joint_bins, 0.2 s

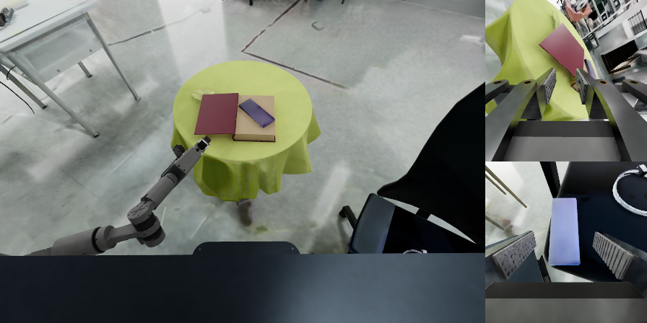R joints -140 90 41 -81 88 -56 -41, 58 -408 -194, 59 -25 -77, -39 -92 -1, 80. L joints 77 94 -33 -103 45 64 -125, 481 140 85, 87 -27 -42, 16 -66 74, 30. Torso joints 18. Base. Camera 63 0 656, 52 1 -85, 0 -100 -2

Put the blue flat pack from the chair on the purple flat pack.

129 128 129 129 129 129 128 255 128 128 128 128 128 128 128 102 128 128 128 128
